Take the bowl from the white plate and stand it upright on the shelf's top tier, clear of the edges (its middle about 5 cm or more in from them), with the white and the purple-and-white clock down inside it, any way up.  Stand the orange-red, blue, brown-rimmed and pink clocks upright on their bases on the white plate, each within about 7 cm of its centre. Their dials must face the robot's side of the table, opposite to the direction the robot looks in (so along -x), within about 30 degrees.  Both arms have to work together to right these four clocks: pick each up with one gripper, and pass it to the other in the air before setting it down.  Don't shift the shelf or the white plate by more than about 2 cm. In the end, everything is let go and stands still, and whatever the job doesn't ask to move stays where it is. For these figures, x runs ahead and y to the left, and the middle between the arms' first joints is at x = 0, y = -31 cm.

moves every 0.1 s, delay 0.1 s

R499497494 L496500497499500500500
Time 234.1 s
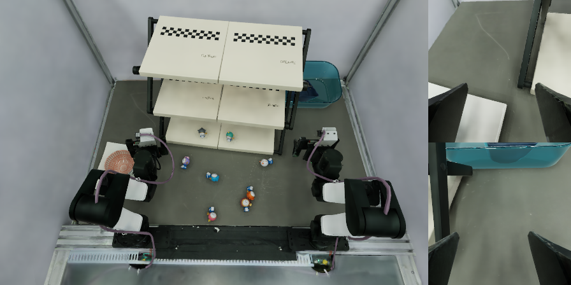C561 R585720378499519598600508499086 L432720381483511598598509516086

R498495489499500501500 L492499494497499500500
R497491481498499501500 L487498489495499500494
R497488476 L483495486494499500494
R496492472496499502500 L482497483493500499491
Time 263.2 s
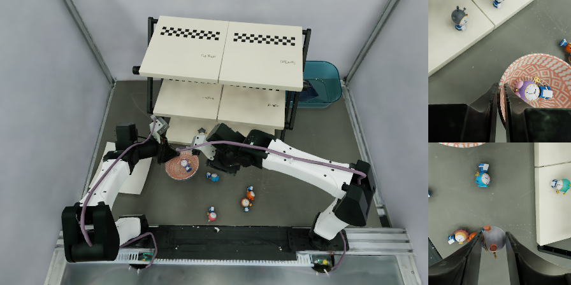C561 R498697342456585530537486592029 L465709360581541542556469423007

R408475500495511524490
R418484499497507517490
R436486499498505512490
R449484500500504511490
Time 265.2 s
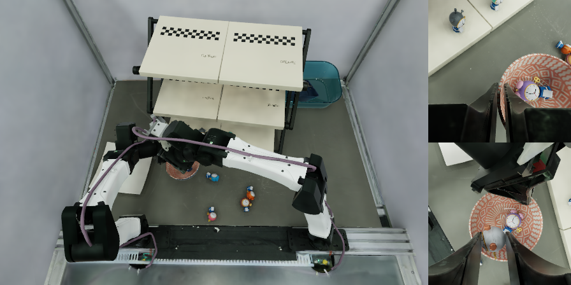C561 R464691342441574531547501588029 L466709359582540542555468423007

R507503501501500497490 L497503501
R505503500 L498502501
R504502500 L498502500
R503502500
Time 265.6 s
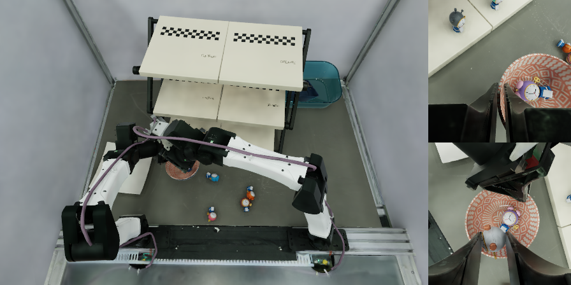C561 R465692343442575531547500588029 L465709359582541541555469423007

R502501499 L498501501
L499501500
hold
hold
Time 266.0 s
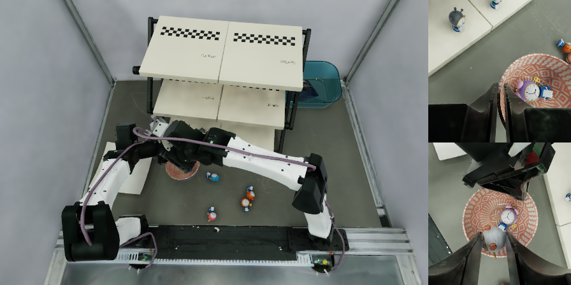C561 R466693343443576532547499588029 L465709359581541541555468423007

R500498499
R500498500
R500497500
R499496500
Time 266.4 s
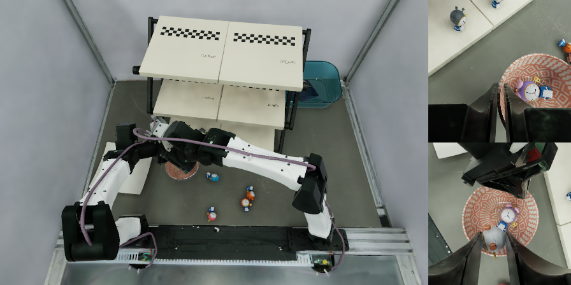C561 R466693343443576531547498588029 L465709360581541542556469423007

R499496500
R498506500499501501490
R498516501499502502490
R497525500499503502490
R496527501499502503490
R493516503500503505490
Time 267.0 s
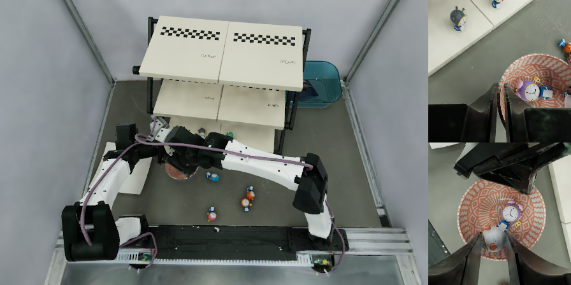C561 R468703342447579530547498588029 L465709360581541542556469423007

R492508504501503506490
R493501502500502506490
R495498501500502505490
R497496500499502504516
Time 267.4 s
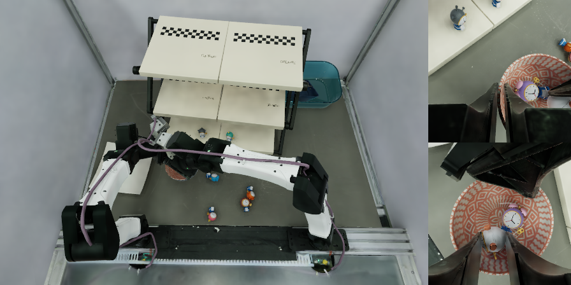C561 R467706342445577531547498588029 L465710359581542542556469423007

R497495500499502503516
R497495500499502503515
R497494500499502503500
R498495500499502503500
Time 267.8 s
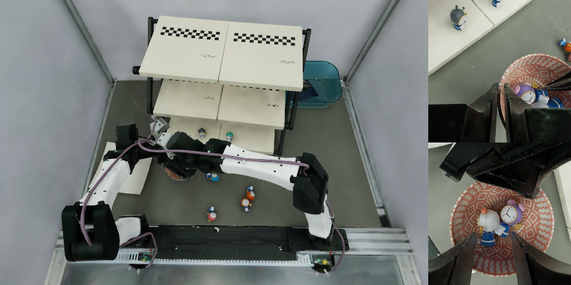C561 R466706343445577532548498588043 L465710359581542542556469423007

R498495500499501503500
R498495500
R499498500
hold
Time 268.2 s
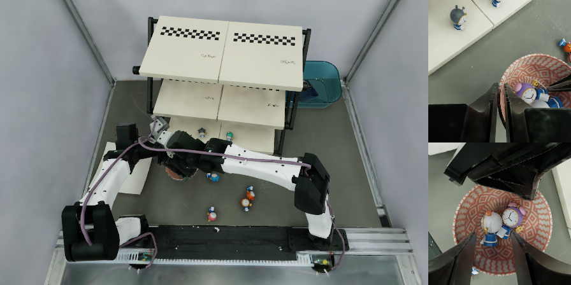C561 R466704343443575533549500587043 L465710359581542542556468423007

R500491499
R500478499
R511472491495504497500
R521469482491508496500
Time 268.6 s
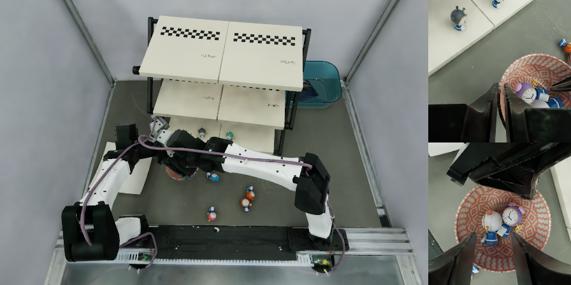C561 R465699343442575533550501587043 L465709360581542542556469423007

R543497465483516491500 L499486500501497500493
R561520451477522486500 L496472499502493501493
R573537446475529483500 L493453499503488500493
R577547446475533481500 L490440501503484501493
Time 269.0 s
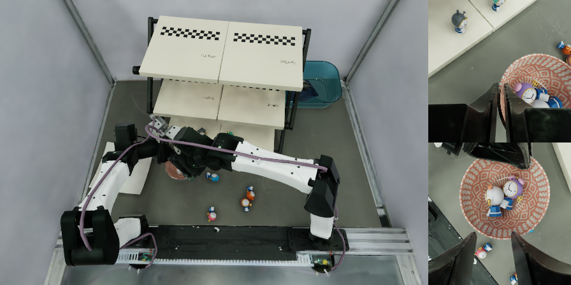C561 R479699333452583528564512576043 L465704359580540546558471424007

R580552465477538479500 L487434503502481500493
R583553481478541478500 L486436503500479499493
R582550505479542478500 L485441502498478499493
R581548523480542479500 L484443502498477498493
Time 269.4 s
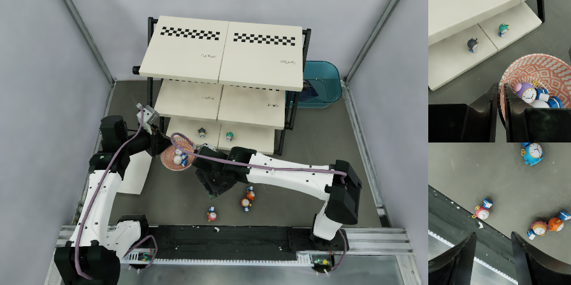C561 R498712324473594521585514550043 L463684359574534558567475430007

R572542528480538482500 L483442503498477498493
R564537524480532484500 L483440503500477498493
R548530512482522487500 L484439503500477499493
R537527504483516489500 L484439503501477499493
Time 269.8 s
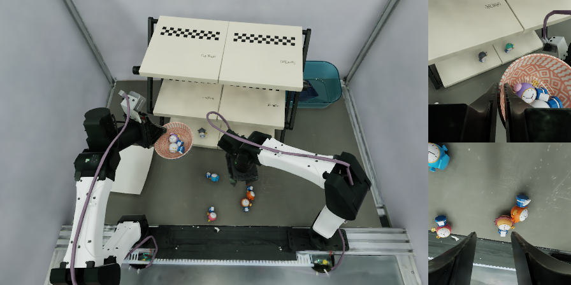C561 R520722337491599514599508509043 L460665359563531571578474442007

R525523494486508490500 L484439504501476498493
R517517488489503492500 L482442506501476498493
R511513486491500492500 L480445509500475498493
R511512486492499492500 L479445509501475498493
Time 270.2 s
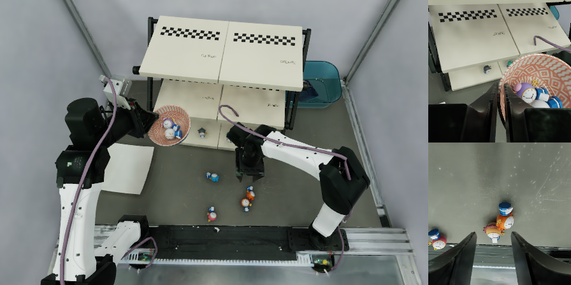C561 R525726340495600508600506498043 L458644358552526582585474454007

R510511487492499493500 L479445509502475498493
R510511487492499493500 L478445508503475498493
R509510488493499493500 L478446508503475498493
R507507491495499495500 L477447509503475499493
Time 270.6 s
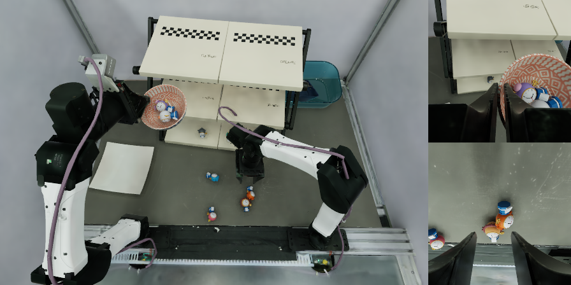C561 R526728338498600504600502497043 L456624358537521590591473469007

R505503494497499497500 L478455509502477499493
R502500497 L478464509502478499493
L479478508501481499493
L482486507500484500493
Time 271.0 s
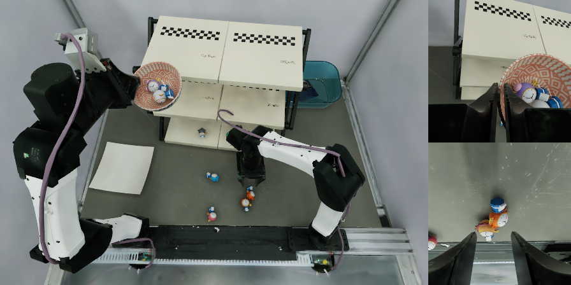C561 R527729337501600501600499497043 L454611358527518595593472478007

L485491507500487500493
L488492508501490500493
L490494508502491500493
L491494508503492501493
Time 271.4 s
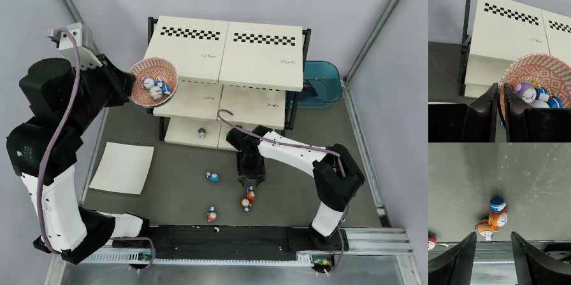C561 R528729337501600501600499498043 L452610358521521596595471485007

L492492509504493500493
L493491509504494500493
L493491509504494500493
L495491508504495500493
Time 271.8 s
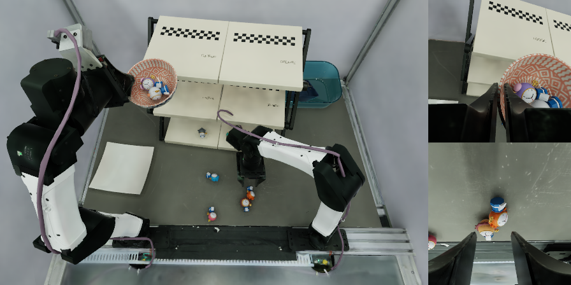C561 R527729337501600501600499498043 L451610359518521596595472489007

L496491506504497500493
L499491502504499499493
L500492499503500499493
L500495499
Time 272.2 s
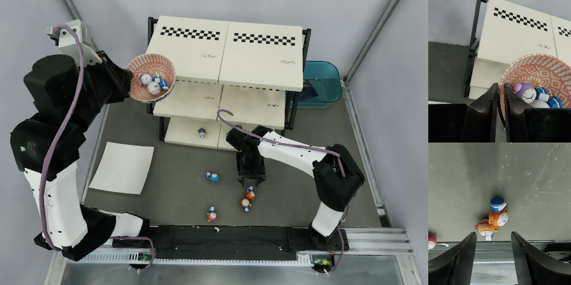C561 R527729337501600501600499498043 L450609361515519597596472491007

L500498498
hold
L501503500
L501503500
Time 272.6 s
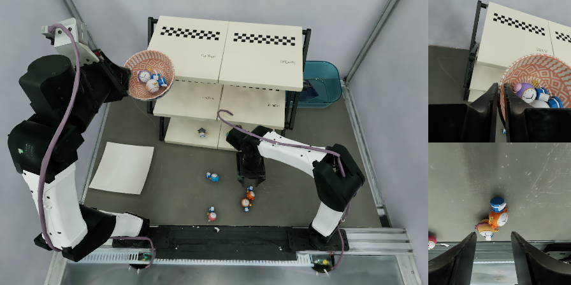C561 R527729337501600501600499498043 L449607360514517598596472491007

L501503500
L501503500
L500503500
L500503500
L500503500
L500503500
L500503499
L501503499
L501502499
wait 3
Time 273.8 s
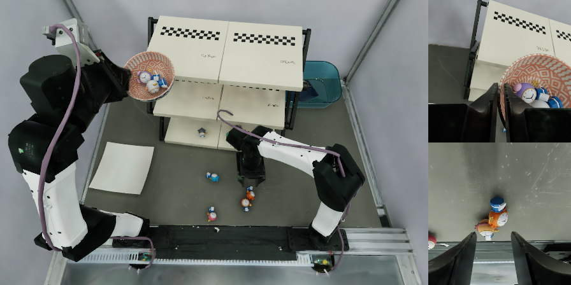C561 R527729337501600501600499498043 L449608360514518597596472491007

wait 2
R501506502502498500500 L502501513
R502513505503496500500 L505502526
R503521507505495500500 L507503541501500500493
R502526510506495500500 L509503552
R501527511506496500500 L508501556504500500493
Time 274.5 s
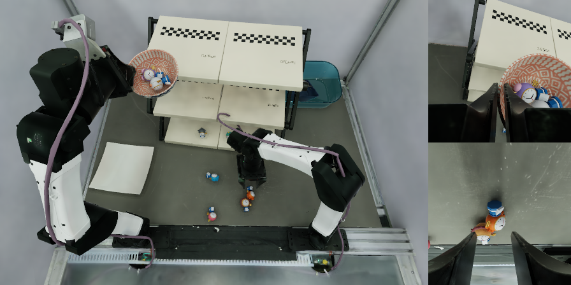C561 R529733336501600501600499502043 L452611368515521597596472491007

R500527512506497500500 L508498555505500499493
R499525512505499500500 L508495554507500499493
R499524510504500500500 L508493553507501500493
R499516510504500499500 L507491552508501500493
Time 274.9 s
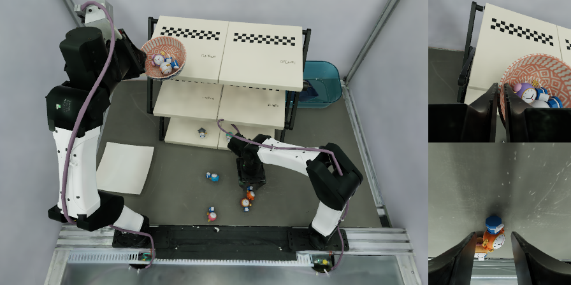C561 R529739336500600503600500504043 L455614383515522596596472492007

R500511509503500499500 L506489551508500500493
R501507509503500499500 L504489543508500500493
R502505507503501498500 L503490535507500500493
R503505506502501498500 L499494522504500500493
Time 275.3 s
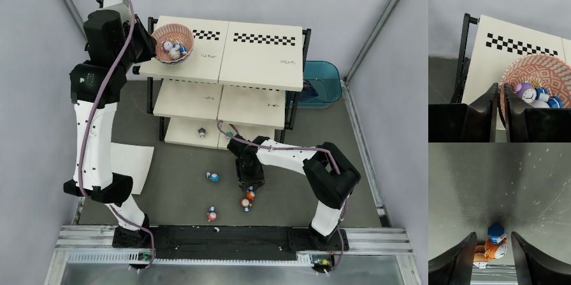C561 R528741337498600504600501505043 L458618399515522596596472491007

R504505506502501498500 L497496512503500500493
R503505505501501498460 L496498505502500500493
R503504504501501498460 L496501501500500500493
R502502502501500499469 L496504501499500500493
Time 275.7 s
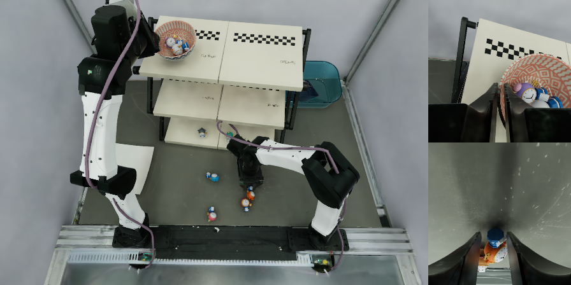C561 R528742338500600505600500505021 L459620404516524596596472491007

R501501502501500499480 L495504499499499500493
R501501502501500499480 L495507500498499500493
R501501501501500499480 L495510500497499500493
R501489501 L495501498
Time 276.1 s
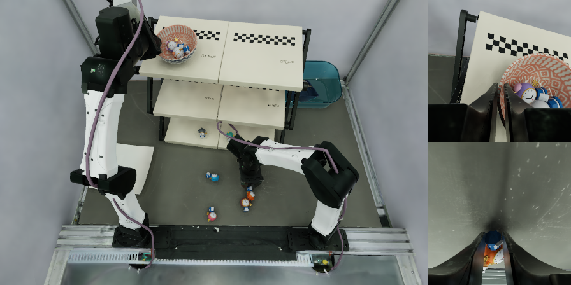C561 R528742338500600505600500505021 L459623405516526595596472492007

R501476501 L495498497
R487462506501508504490 L495498496
R470448510502515511490 L495498496
R445452516502526521490 L495498496500499499523
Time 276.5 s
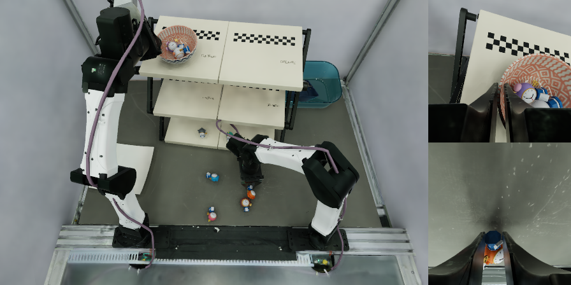C561 R527737340501600507600499502021 L459624405516527595596472492007

R429462517500535528490 L495498496500499500523
R417468515495540533490 L495498496500499500521
R407471516492542537490 L497502495
R402469518489541540490 L499496494502500501500
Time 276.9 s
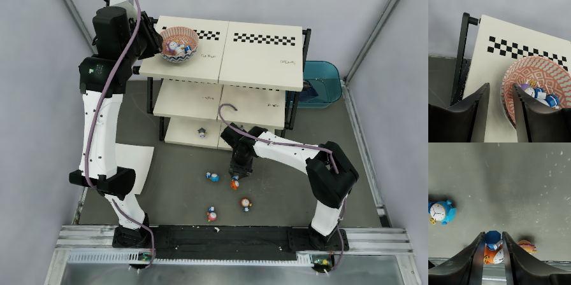C561 R513731347486598513595517474021 L458622405515524596595470493029

R401466519486541542490 L500490492506500502500
R409461517485536540490 L500485479508500502500
R416455516484531538490 L500476465511500501500
R431456512486523533490 L499477444510500501500
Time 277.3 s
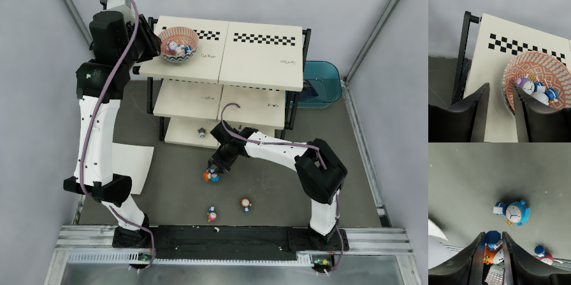C561 R491729353463592515571538440021 L457621401515522596595470492029

R443459508487517528490 L501481428508500502500
R460466502491510521490 L502491420504500502500
R470471498493505516490 L500500420502499503500
R478474496496502513490 L501532438495501507500
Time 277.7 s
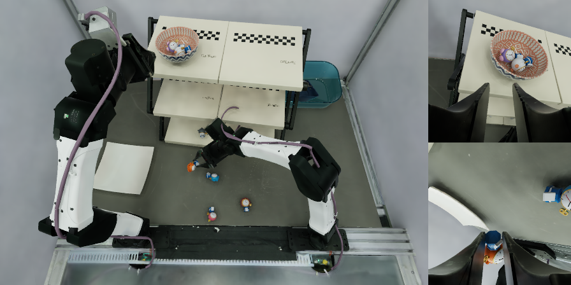C561 R480724357450585517549544425021 L458611372519509598594469484029

R481476495497500511490 L502563454488503511500
R483477495497498510490 L504589477483506515507
R484478494498498509490 L508598489482509518507
R486480494498497508490 L511598493484512517509
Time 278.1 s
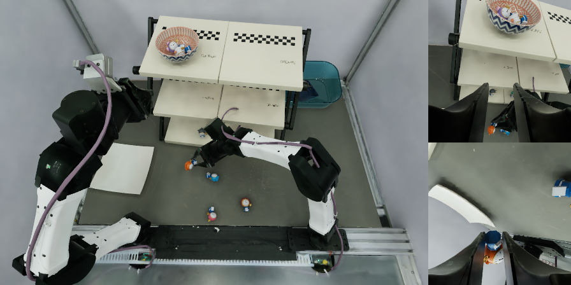C561 R478722357447583516546544423021 L456630356523519595595475482036

R489484496499498506490 L515593494486516516500
R494489498500499504490 L516588492488518513506
R498493500 L517582490489519511500
R500496501 L516580489490519509506
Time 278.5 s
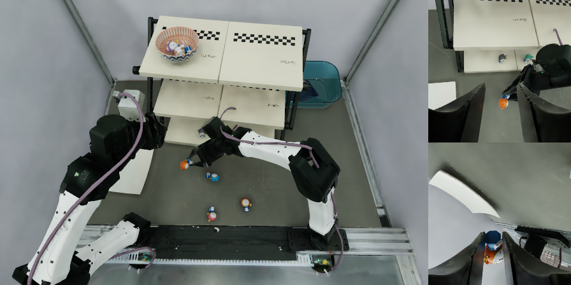C561 R475719356442581514545546423021 L459657353531536588595483473042

R501497500 L517580488489520508500
R502497500 L516582488489520507507
R501497500 L516581488489520506500
R501497500 L516573489490519505505
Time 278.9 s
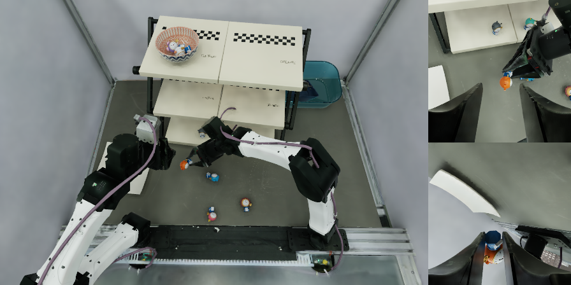C561 R474719356442580514545546423021 L462686346543549576590485459050

R501497500 L515564490491517504500
R501497501 L513546493494514502500
R502498501 L510535495496512501500
R502499501 L507520498498509501500
